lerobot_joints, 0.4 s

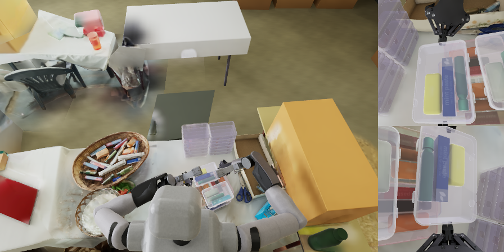R joints 34 58 -47 -92 -6 -11 61, 432 -188 134, 18 52 -84, 83 37 41, 0. L joints -27 35 62 -116 -24 59 -5, 367 -22 128, 41 -46 -79, -89 -40 -22, 0. Camera -128 -35 1419, 56 3 -83, 3 -100 -1
{"right_j1.pos": 33.8, "right_j2.pos": 58.0, "right_j3.pos": -47.3, "right_j4.pos": -92.3, "right_j5.pos": -5.6, "right_j6.pos": -11.1, "right_j7.pos": 60.6, "right_grip.pos": 0, "left_j1.pos": -27.1, "left_j2.pos": 35.2, "left_j3.pos": 62.1, "left_j4.pos": -116.3, "left_j5.pos": -23.9, "left_j6.pos": 59.1, "left_j7.pos": -5.1, "left_grip.pos": 0}

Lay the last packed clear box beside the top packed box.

{"right_j1.pos": 32.8, "right_j2.pos": 59.5, "right_j3.pos": -47.0, "right_j4.pos": -92.2, "right_j5.pos": -4.0, "right_j6.pos": -14.5, "right_j7.pos": 60.7, "right_grip.pos": 0, "left_j1.pos": -25.4, "left_j2.pos": 31.5, "left_j3.pos": 62.1, "left_j4.pos": -116.6, "left_j5.pos": -23.5, "left_j6.pos": 59.2, "left_j7.pos": -2.7, "left_grip.pos": 0}
